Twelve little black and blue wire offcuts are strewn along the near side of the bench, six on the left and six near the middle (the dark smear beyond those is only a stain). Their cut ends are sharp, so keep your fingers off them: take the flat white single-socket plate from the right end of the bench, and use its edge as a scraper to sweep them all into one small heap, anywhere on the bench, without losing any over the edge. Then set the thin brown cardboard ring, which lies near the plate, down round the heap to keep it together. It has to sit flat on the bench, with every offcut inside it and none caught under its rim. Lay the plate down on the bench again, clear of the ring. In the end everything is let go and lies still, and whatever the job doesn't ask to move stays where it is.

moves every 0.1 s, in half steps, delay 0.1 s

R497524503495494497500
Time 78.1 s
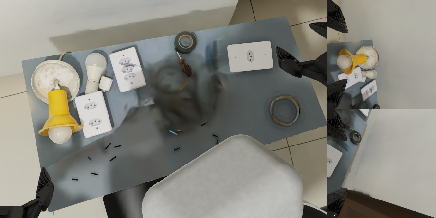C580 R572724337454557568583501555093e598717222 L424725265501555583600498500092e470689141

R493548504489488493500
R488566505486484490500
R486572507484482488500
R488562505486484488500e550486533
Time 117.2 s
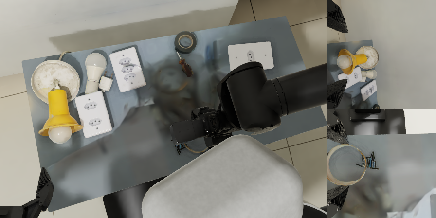C580 R521781282476597495478500597081e605681298 L424725265501555583600498500092e470689141

R477506492
R476506496
R477506494
R478506497
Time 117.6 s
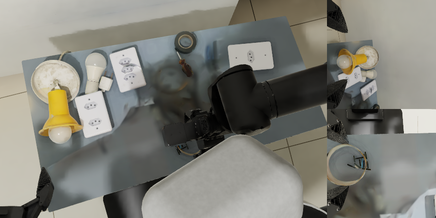C580 R516782281475597495478500597081e601684297 L424725265501555583600498500092e470689141

R488506499
R490506500
R488506499
R488504497
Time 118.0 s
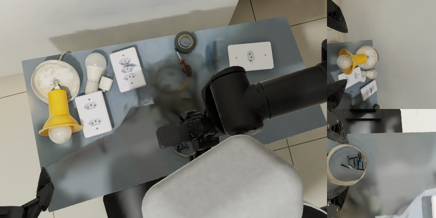C580 R514783280475597494478500597081e598686297 L424725265501555583600498500092e470689141

R492502500
R492504500
R490504500
R490504500
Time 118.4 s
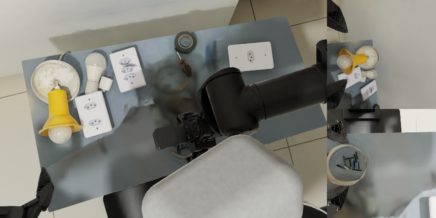C580 R512784279475597495478500597081e596687297 L424725265501555583600498500092e470689141

R494502500
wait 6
R500504498
R502510499
R500508498
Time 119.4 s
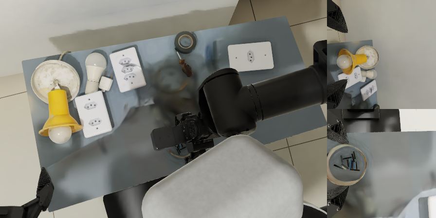C580 R511785280475597495478500598081e596688297 L424725265501555583600498500092e470689141

R503508497
R500510498
R500512498
R500508498
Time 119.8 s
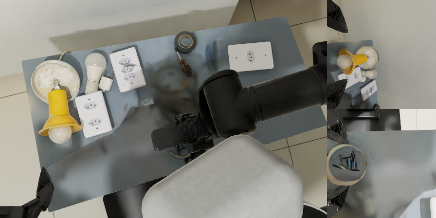C580 R511787279475597495478499598081e595688297 L424725265501555583600498500092e470689141

R500506498
R500504498
hold
hold
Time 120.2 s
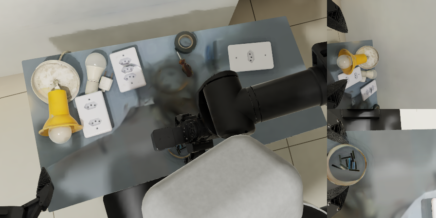C580 R511788279475597495478500598081e595689296 L424725265501555583600498500092e470689141

hold
R500502498500500500514
R500500498500500500512
R500500498500500500509
R500500502500500502505
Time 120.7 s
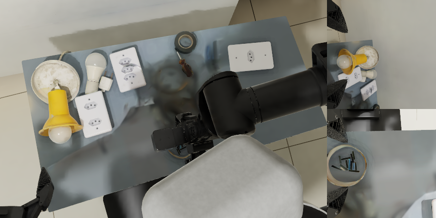C580 R511788279475597495478500598091e595689296 L424725265501555583600498500092e470689141

hold
R503500503
hold
hold
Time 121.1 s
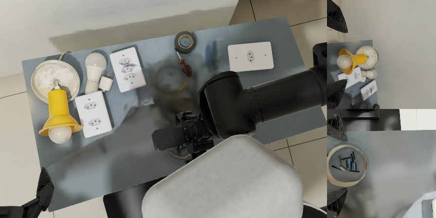C580 R512788279475597494478500598092e596688296 L424725265501555583600498500092e470689141

R500490500
R500480500
R500462502
R499448504
R504436507
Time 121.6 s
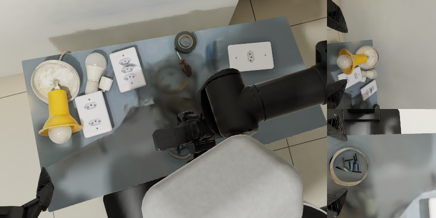C580 R512781278475597494478500598092e598686297 L424725265501555583600498500092e470689141

R510430511
R516428512
R519428513
R519438513e520454517
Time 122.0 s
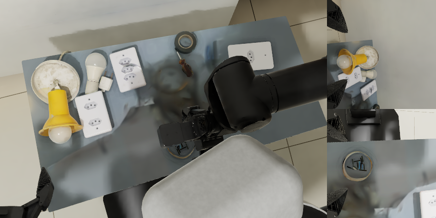C580 R517767279475597494478501597092e601681299 L424725265501555583600498500092e470689141

R515446514e516450520
R510470511
R502492507
hold
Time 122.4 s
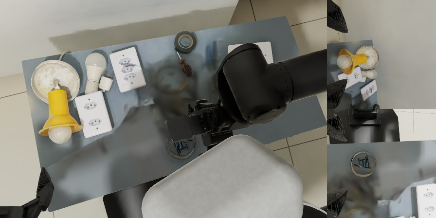C580 R519760281475597494478500598092e604675301 L424725265501555583600498500092e470689141

hold
hold
hold
hold
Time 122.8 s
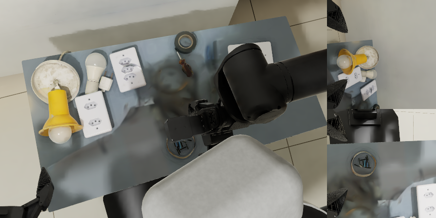C580 R519760281475597494478500598092e604675301 L424725265501555583600498500092e470689141

hold
hold
hold
hold
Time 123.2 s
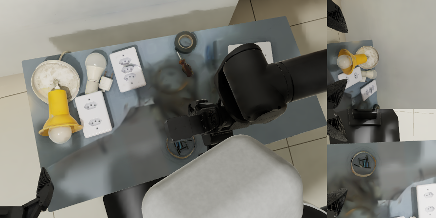C580 R519760281474597494478500598092e604675301 L424725265501555583600498500092e470689141

hold
hold
hold
hold
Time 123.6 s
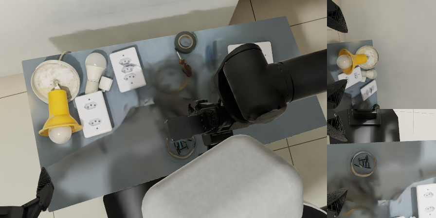C580 R519760281474597494478500598092e604675301 L424725265501555583600498500092e470689141

done
